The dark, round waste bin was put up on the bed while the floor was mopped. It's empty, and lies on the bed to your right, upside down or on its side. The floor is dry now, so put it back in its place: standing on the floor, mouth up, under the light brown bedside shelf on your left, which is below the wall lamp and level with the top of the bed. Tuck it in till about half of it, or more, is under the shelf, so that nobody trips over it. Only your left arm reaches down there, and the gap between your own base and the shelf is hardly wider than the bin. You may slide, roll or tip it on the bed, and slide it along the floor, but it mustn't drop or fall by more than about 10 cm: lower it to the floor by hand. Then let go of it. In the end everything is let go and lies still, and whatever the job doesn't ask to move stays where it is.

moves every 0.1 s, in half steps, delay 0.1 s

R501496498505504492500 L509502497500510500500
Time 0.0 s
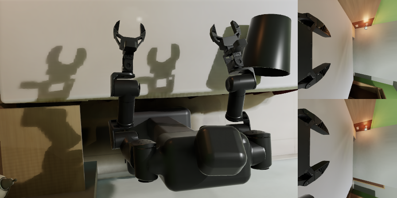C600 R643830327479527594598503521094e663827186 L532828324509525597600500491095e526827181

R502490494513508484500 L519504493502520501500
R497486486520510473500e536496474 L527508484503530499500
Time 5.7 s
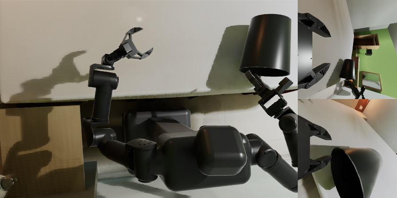C600 R689841261481570568583549473062e714770141 L558831304585521548549500413095e499816187

hold
hold
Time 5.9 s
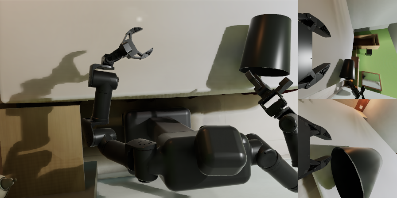C600 R689841261481571568583549473062e715770141 L558831304585521548549500413095e499816187

R501502513
R504504527
R510506543502498501500
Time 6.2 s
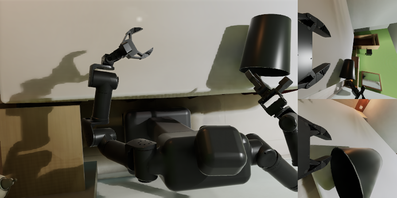C600 R689841263481571568583549473062e716770144 L558831304585521548549500413095e499816187

R511508553
R512508551
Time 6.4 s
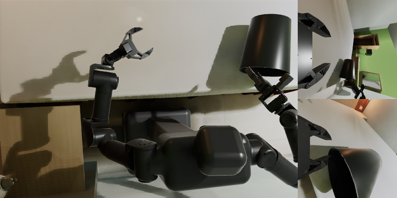C600 R689842267480570568583549474062e718771147 L558831304585521548549500413095e499816187

R510508547
R509508534
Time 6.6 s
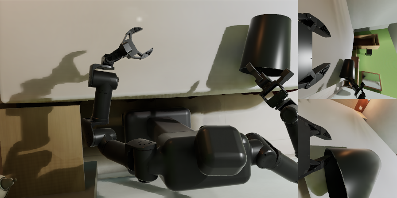C600 R690842272480570569583549474062e720771153 L558831304585521548549500413095e499816187

R508506524
R504504512500500500460
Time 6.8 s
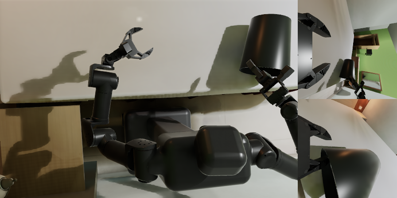C600 R691843276480570569583549474062e721771156 L558831304585521548549500413095e499816187

R502502504500500500460
R502502501500500500460
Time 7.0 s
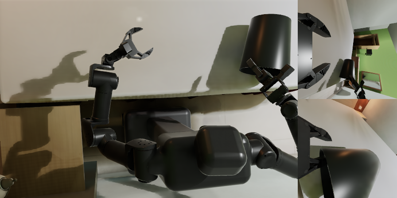C600 R691843277480570569583549474045e722771157 L558831304585521548549500413095e499816187

R502500501500500500464
R502500501500500500476
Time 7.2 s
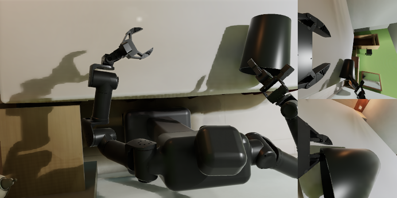C600 R691843277480570569583549474018e722771157 L558831304585521548549500413095e499816187

R502500501500500500488
R503500502500500500492
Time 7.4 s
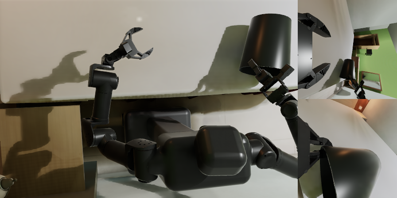C600 R691843277479570568583550475009e722771158 L558831304585521548549500413095e499816187

R503500502500500500492
R503500499500500500492
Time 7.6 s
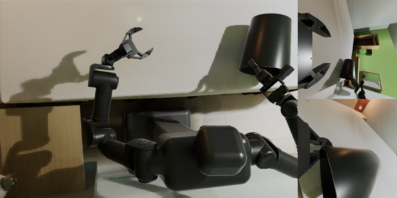C600 R691843277479570568583550475009e722771158 L558831304585521548549500413095e499816187

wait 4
R482490502500502507492
R463482505500504514492
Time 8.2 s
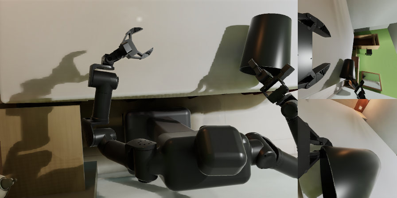C600 R691843277479570569582551474009e722771158 L558831304585521548549500413095e499816187

R432470505502504526492
R410460506502504533492
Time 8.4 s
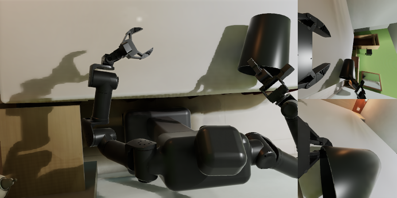C600 R686840278475567570577557472009e722772157 L558831304585521548549500413095e499816187

R396454506502504540492
R395454507505504544492
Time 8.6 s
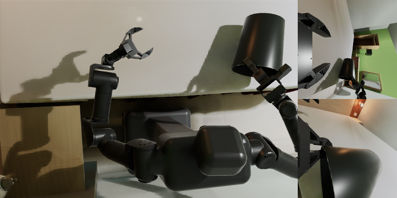C600 R679837278470564570570565471009e721774157 L558831304585521548549500413095e499816187

R397458504506504545492e479544491
R401462502509504544492e474552488
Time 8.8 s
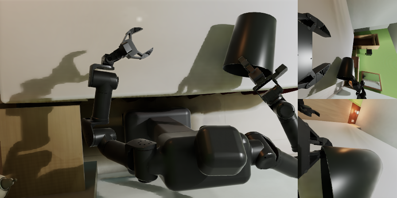C600 R669833279462558572559575470009e720777157 L558831304585521548549500413095e499816187

R402466500510506547492
R403472498508504546492
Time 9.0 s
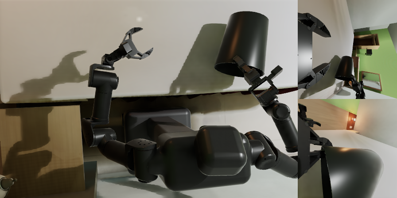C600 R658829279454546576541587472009e717783156 L558831304585521548549500413095e499816187

R406476498508504546492
R405480495508504546491
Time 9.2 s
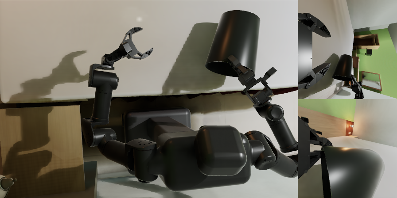C600 R651827280450539578530592474009e715787155 L558831304585521548549500413095e499816187

R402486493508504546491
R398490491509502544491
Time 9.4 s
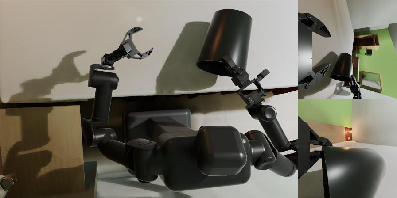C600 R643825280447528580515596476009e711792154 L558831304585521548549500413095e499816187

R396500494509502542491e425578491
R395508496510504540491e412580492
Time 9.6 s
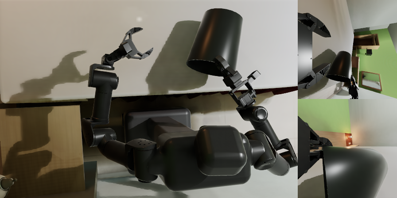C600 R633824279445517582500598480010e704799154 L558830304585521548549500413095e499816187

R405510495508502532491
R416510493505500525490
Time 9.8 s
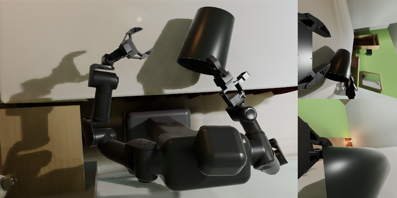C600 R624825279445506583487598484010e696807153 L558830304585521548549500413095e499816187

R443506496505502518490
R456504495503500514490
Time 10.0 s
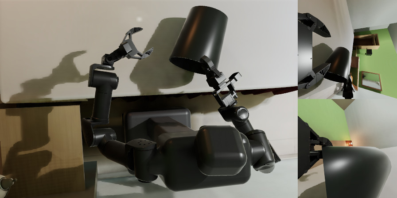C600 R617826279445500584480597487011e691811153 L558830304585521548549500413095e499816187

R476504496500500507490
R486504496
